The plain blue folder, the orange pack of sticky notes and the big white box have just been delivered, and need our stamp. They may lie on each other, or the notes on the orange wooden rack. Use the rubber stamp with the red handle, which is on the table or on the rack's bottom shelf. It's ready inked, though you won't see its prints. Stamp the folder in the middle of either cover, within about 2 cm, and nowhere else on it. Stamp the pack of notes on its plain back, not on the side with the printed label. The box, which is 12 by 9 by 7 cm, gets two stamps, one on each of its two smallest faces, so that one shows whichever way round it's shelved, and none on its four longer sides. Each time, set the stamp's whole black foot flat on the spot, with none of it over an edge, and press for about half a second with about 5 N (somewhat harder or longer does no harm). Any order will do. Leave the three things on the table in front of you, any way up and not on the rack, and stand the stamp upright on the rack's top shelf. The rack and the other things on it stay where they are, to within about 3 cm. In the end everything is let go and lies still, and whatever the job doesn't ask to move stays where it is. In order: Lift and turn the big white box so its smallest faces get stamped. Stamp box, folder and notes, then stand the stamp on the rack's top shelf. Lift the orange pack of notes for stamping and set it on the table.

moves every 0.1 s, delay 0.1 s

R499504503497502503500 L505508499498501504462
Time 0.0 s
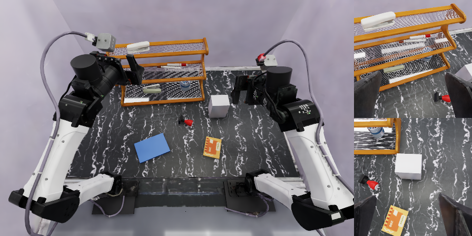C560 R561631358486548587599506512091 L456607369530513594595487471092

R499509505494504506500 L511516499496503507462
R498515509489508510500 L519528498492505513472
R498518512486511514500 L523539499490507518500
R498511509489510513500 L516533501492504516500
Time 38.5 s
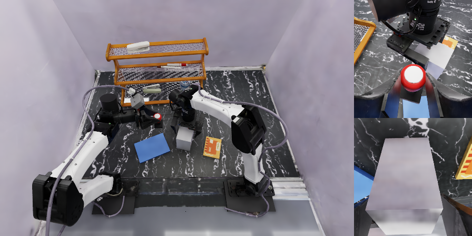C560 R507692343500600501597500476091 L477658348594517529530494405035

R501468500504500498500
R503464497504500497500
R506460495504500496500
R507458494504501496500
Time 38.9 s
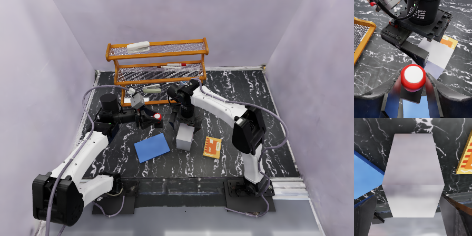C560 R505683344499600505597502477091 L477658348594517529530494405035

R524469493503501496500
R539482491501502495500
R540493490499502495500
R545501493498501495500 L509498498500503500490
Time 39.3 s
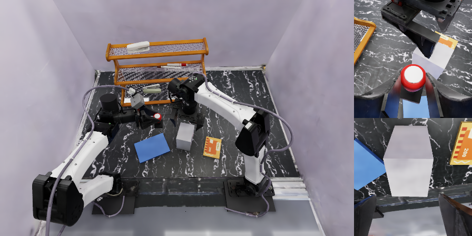C560 R511674342500600508597502476091 L477658348594517529530494405035

R546508496498500496500 L518496496500507500490
R549513495497499496500 L525495495500509500490
R548512498 L534491494500512499490
R545511501500498500500 L539489493501514499490
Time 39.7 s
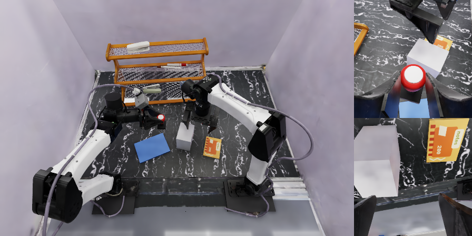C560 R525675340504600505597498474091 L483659346596518521522492403035

R543513501 L543487493502515499490
R540522498498497501500 L545486493502515499490
R535530495497496501500 L545486493503515498490
R529534493497496502500 L542487493503514498490
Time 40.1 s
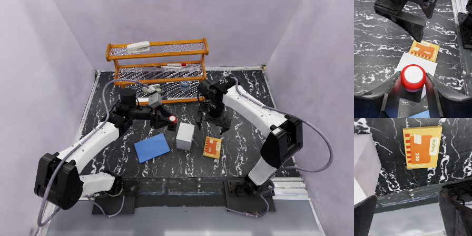C560 R538679339504600504596497474091 L497657343598518504505492400035

R519540492497496502500 L533497495502512498490
R510541492499497503500 L524503496502509498490
R504540493499497503500 L517507497502507498490
R501533496500498504500 L513504497503506498490
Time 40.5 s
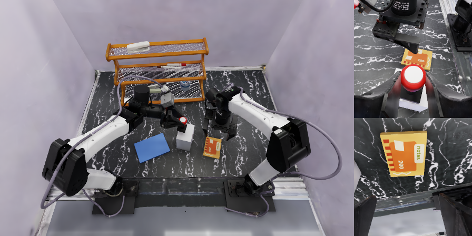C560 R544690335504600500597496476091 L505659342598518495496491400035

R498527498500499504500 L509504496503505498490
R497523499500500503500 L506505497503504497490
R497521498 L504506497503503497490
R498520497 L503509496502503498490
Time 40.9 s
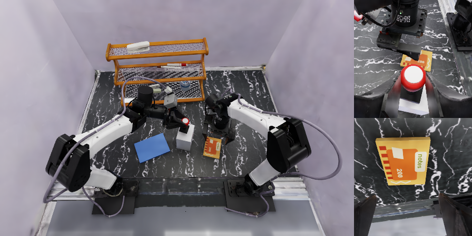C560 R543696335502600501597499477091 L507660342598517494495493400035

R498519495 L502512494501503499490
R499519494 L502512494500503499490
R499519494497500501500 L502512494
R498519493497500501500 L501512494
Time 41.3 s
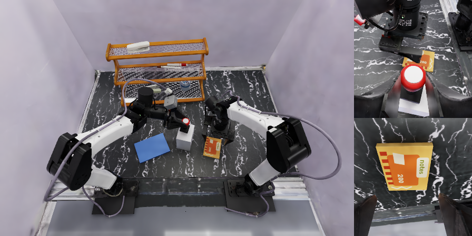C560 R543699335501600502597500477091 L507662342598517494495494400035

R498518493496500501500 L501511493
R499516493496500500500 L501509493
R499514493496500500500 L501507493
R500513493496500499500 L501506493
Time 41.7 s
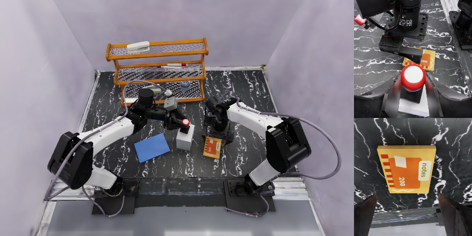C560 R543700335499600503597501477091 L507663342598517494495495400035

R501513492495500499500 L501506493499503500490
R501513491495500499500 L501506493499503500490
R501513491495500499500 L501506493499503500490
R501511492496500499500 L501506493
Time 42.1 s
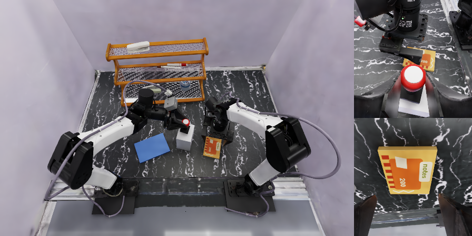C560 R543702334500600501597501477091 L507664342598517493494494400035

R500506495 L500504495
R499502499 L500501497
hold
hold
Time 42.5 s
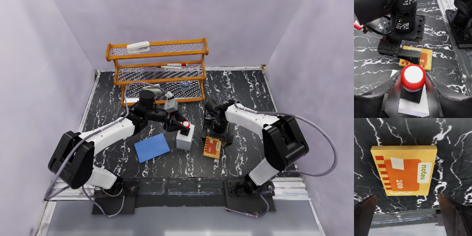C560 R543703333500600499598500478091 L508665341598516491492493401035

hold
hold
R500509501 L500503501
R499519502500501499500 L500506502
R499523503 L498515500496499502490
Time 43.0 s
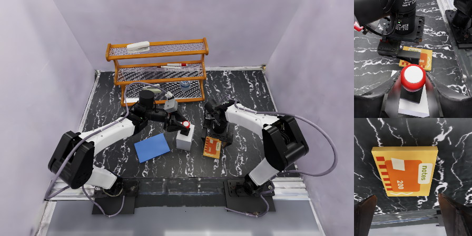C560 R543705333500600499597500477091 L508665341598516491492494401035

R499522504 L497522499493498505490
R498512506 L497519499493498505490
R498508506503500500500 L495525499491496507490
R498506505 L494529498489496508490
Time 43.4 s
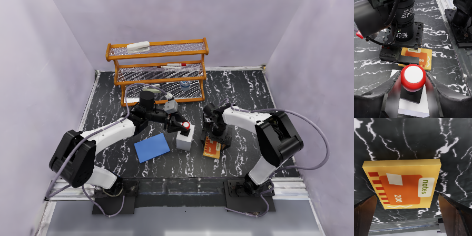C560 R542710333500600498597499477091 L508666340598516490491494401035

R500507503 L493533497488495510490
R501507502 L492534497487495510490
R501504502 L492537497486495511490
R501502503 L491540495485495512490
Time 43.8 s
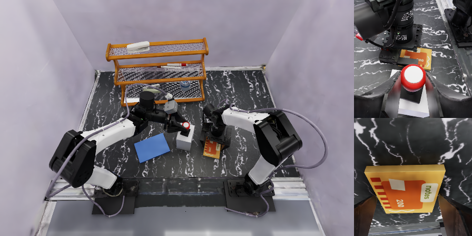C560 R542712333500600498597499477091 L508666340598516490491494401035

R501501503 L490542495484494513490
R502500502 L490544494483494513490
R502500502 L489547494482494514490
R502500502 L489547494482494514490
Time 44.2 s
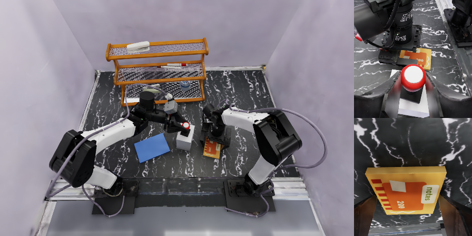C560 R542712333500600499597500477091 L508666340598516489490494401035

R502500501 L489547494482494514490
R502500501 L489547494482494514490
L489547494482494514490
L489547494482494515490
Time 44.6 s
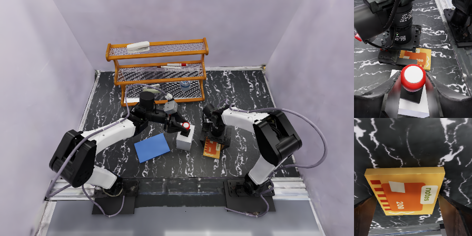C560 R542712334501600499597499477091 L508666340598515489490494401035

L489547494482493515490
L489547494482493515490
L489547494482493515490
L489547494482493515490
L489547494482493515490
L489547494482493515490
L489547494482493515490
L489547494482493515490
R499500500500500500460 L492534497486495511490
R499500500500500500460 L495521499491496507490
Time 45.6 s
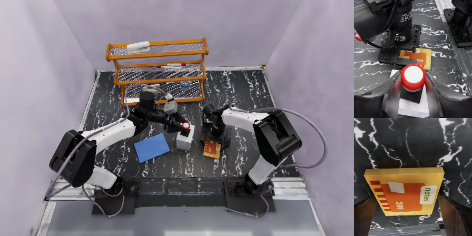C560 R542712334501600500597499477081 L508666340598515489490494401035

R499500500500500500460 L497509501496497503490
R500500500500500500460 L500496504500498500490
R500486501500500500460 L500485504
R500472501500500500460 L500473504
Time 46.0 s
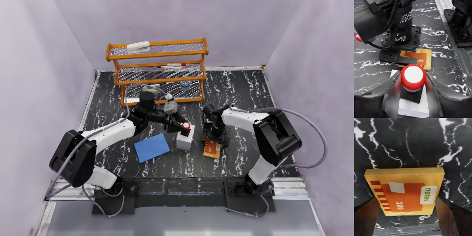C560 R542712334501600500597499477080 L508666340598515489490495401035

R499454504505499504490 L501460506495496502490
R497439507510498507490 L502448509493494502490
R498439508517497511490 L503456512487491504490
R498446507520495513490 L503472514480489506490
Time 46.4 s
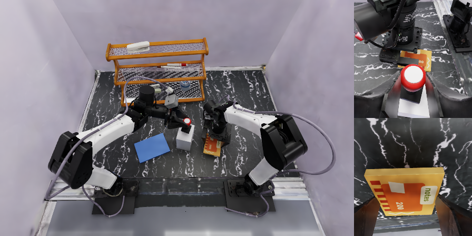C560 R541700335497600507597505477080 L509655342598515490491493401035

R499458508521494514490 L503489516474487508490
R501467507521494513490 L505498518471486508490
R500471509522493514490 L506501521470484508490
R496470513524493514490 L506499522471484508490
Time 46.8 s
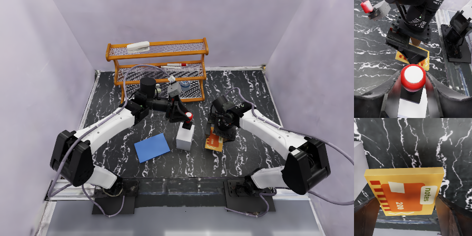C560 R543689336486595526597519484080 L511654346598519495501471404035

R494467516526493515490 L506495522472483507490
R493466518528493515490 L506492522473483506490
R493465519529492514490 L506494522473483506490
R492464519530492513490 L506495522472483505490
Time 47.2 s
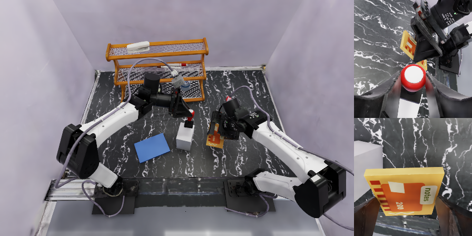C560 R543682338473585546594533494080 L513654351597524501514449415035

R491462520530492513490 L506495523472482505490
R491461521531493513490 L506495523473482505490
R492459521532493512490 L506493523473481504490
R492457521533493512490 L506492523474481504490
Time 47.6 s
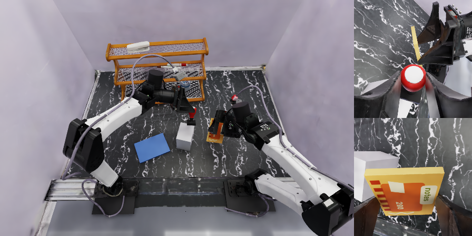C560 R542676341463569563591542507080 L515655356595530507527431432035

R492455521534493511490 L506493523474481504490
R492454521535494511490 L506493524474481503490
R492452520535494510490 L506493524474480503490
R493450519536495510490 L506494523474480503490
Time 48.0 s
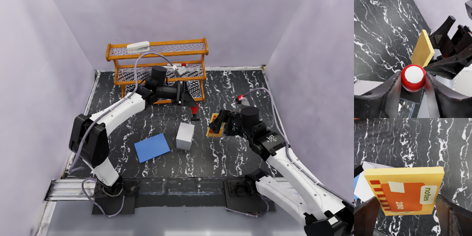C560 R541669344456548576587545521080 L517655361593535513537419454035

R494447519537495509490 L506493523474479502490
R494446517538496509490 L506492523475479502490
R494446516537496508490 L507493523475479502490
R495446514536496507490 L507493523476479502490
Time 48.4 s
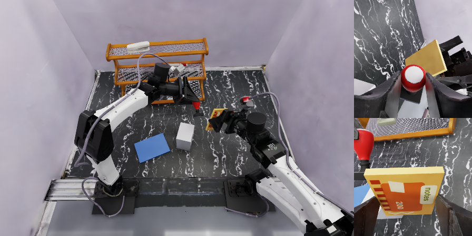C560 R540662348452525584583543535080 L519655366589541519544412480035

R496452511529497506490 L507493523476479501490
R497459507523498505490 L506494523476478501490
R498466504517498504490 L506493523477478501490
R498472502513498503490 L506492523477478500490
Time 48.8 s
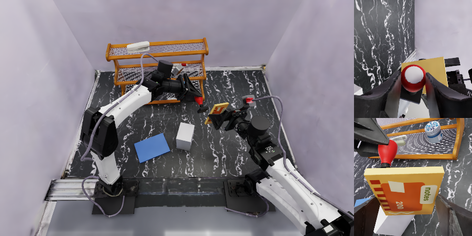C560 R540656351450510586581540542080 L521655372585547524546412507035

R499477501511498502490 L510492511481481500490
R499480500510498502490 L512493501485484500490
R499481500509498502490 L512493496490487500490
R499486500507499501490 L510492494494490500490
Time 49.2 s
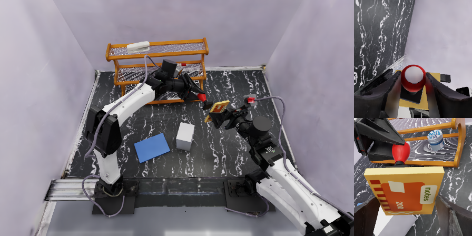C560 R539652351449504586580538545080 L526656372582551526545414526035

R499491500504499501490 L505492496497492500490
R500497500 L501491496498493500490
L500489496500494500490
L500486495501495499490
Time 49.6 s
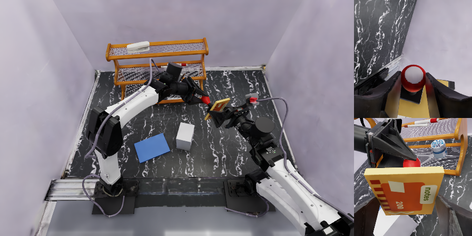C560 R539650351448500586580537548080 L528658370580553526545417532035

R500502500 L501483494502495499490
R500502500 L501481494503495498490
R500502500 L500480497504495498490
R500502500 L498480500504496498490
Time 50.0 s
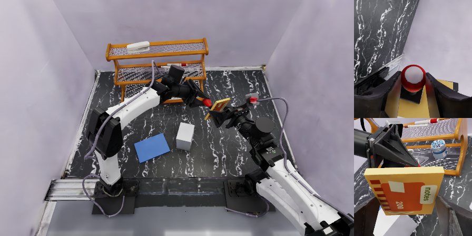C560 R539650351448500586580537548080 L529659368579555526546418534035

R500502500 L498480500504497498490
R500502500 L499480500504497497490
R500502500 L499480500503497497490
R500502500 L499480500503497497490
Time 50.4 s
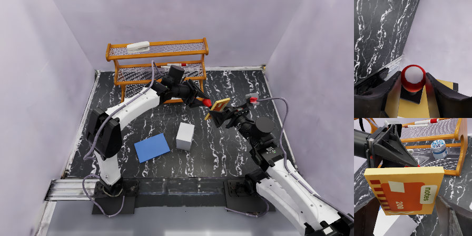C560 R539650351448500586580537548080 L529659368579555527545418534035

R500502500 L499481500503497497490
R500502500 L499485501503498498490
R500502500 L500492501
R500502500
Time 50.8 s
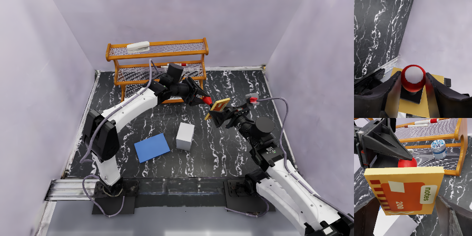C560 R539650351448500586580537548080 L529653367580552531542415532035

L500503502
L500503502
L500503502
L500503502
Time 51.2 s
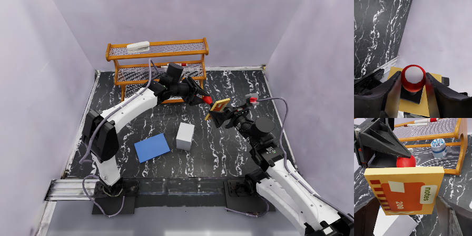C560 R539650351448501586580537548080 L529653367580552531543415532035

L500503502
L500503502
L500503501
L500502501
L500502501
L500502501
L500502501
L500502501
L500502501
L500502501
L500502501
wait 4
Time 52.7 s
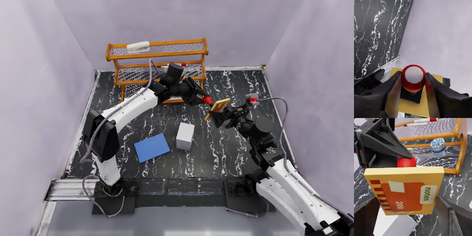C560 R539650351449501586580537547080 L529654367580552530543416532035

R500498501 L504499491498504499490
R500497502501501500490 L508499482496507498490
R500496502 L508498482496507498490
R500495502502501501490 L510498475495509497490
R500493502 L512497470493511497490
R500492502503501501490 L513497466493513497490
R500492502503501501490 L514497465493513497490
R501491503503501501490 L515497462492515496490
R501491503504502501490 L515496459492516496490
R501490503504502501490 L516496456491517496490
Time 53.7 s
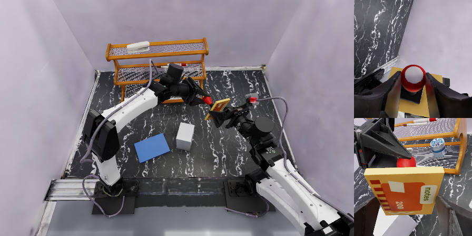C560 R539650351449501586580537547080 L529654367580552530543416533035

R501489503504502501490 L517496453491518496490
R501489503504502501490 L518495451491519495490
R501489503504502501490 L518495450491519495490
R501489503504502502490 L518495450491519495490
R501489503504502502490 L518495450491519495490
R501489503504502501490 L518496450491519495490
R501489503504502501490 L518495450491519495490
R501489503504502501490 L518495450491519495490
R501489503504502502490 L518495450491519495490
R501488503505502502490 L518495450491519495490
R501488503505502502490 L518495450491519495490
R501489503504502501490 L518496450491519495490
R501489503504502501490 L518496450491519495490
R501489503504502501490 L518495450491519495490
R501488503505502502490 L518495450491519495490
R500491501504501501490 L513496464493514497490
R500493500503500501490 L508497477496509498490
R499496499502500500490 L503498490499504499490
R499499499500499500490 L498499503501500500490
L492499513
L486499523
L478494531503501501490
L470491534505501502490
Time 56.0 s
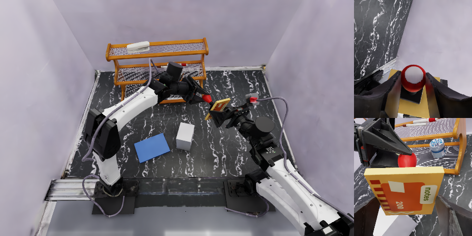C560 R540650352449501586580537547080 L527653373579552532541415533035

L475491521505502502490
R499504500497500498490 L476482508509504504490
R499509501493501496490 L476476499512504507490
R500510502492501495490 L478474495513504507490
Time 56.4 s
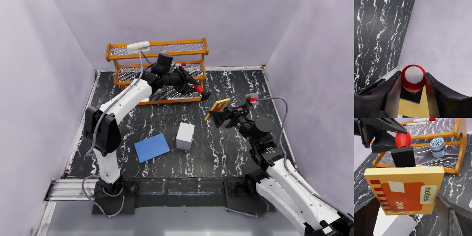C560 R539652352449504586580538546080 L519650381577552537544415528035

R500513503488501493490 L475467499518503508490
R501513504485502491490 L470463505522501509490
R501518505482502488490 L468459512526500511490
R502523505479502486490 L468458516528499511490
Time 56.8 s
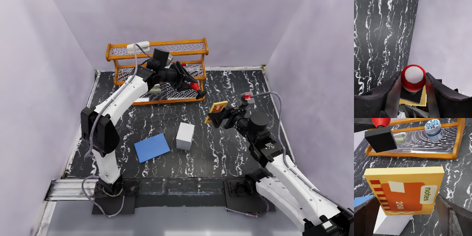C560 R539658353450521584583539540080 L513644384575551543551415514035

R504528505478502485490 L468461518529499513490
R504529504477501484490 L468465519528499514490
R505529503477501483490 L468466521528498515490
R505528502478500483490 L468467523528498515490
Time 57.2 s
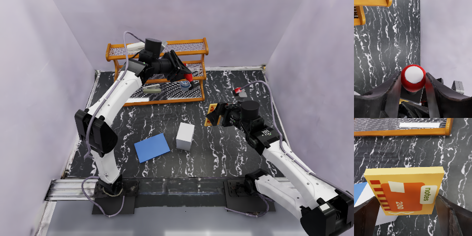C560 R539667355455547576588537529080 L506635391569546556559420493035

R505528501478500483490 L467470524527497516490
R506528501478499483490 L467472525526497517490
R506528501478498482490 L466472526525496518490
R506527500478498482490 L467474527525496518490
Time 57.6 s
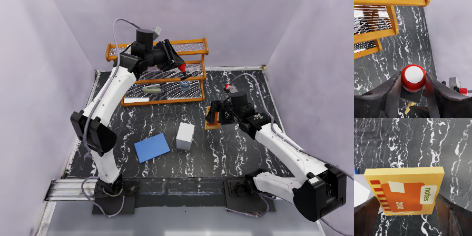C560 R540677357463570562593530521080 L498626398562539568569432476035

R506527499478497482490 L467479529523495519490
R506527498478497482490 L466484530522494520490
R506527498477496483490 L466483533522493521490
R506526497477496483490 L466482532522493521490
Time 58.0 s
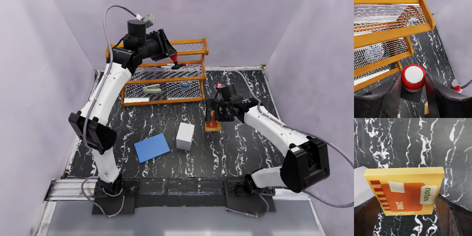C560 R540686359474586543597521515080 L490620406554533578579450466035

R506526496476495483490 L467480535522493521490
R507525495476495482490 L467481536522492521490
R508525493476495482490 L471485543522492520490
R508524492476494482490 L475491546522492520490
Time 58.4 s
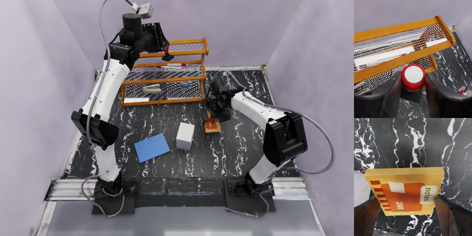C560 R540695362485596522598512513080 L482616416544526586589471463035

R508515489481494486490 L482493537517494515490
R507516488484494488490 L488497533514495512490
R507516487487495490490 L491496528512496508490
R505516489489495491490 L493492525512496506490
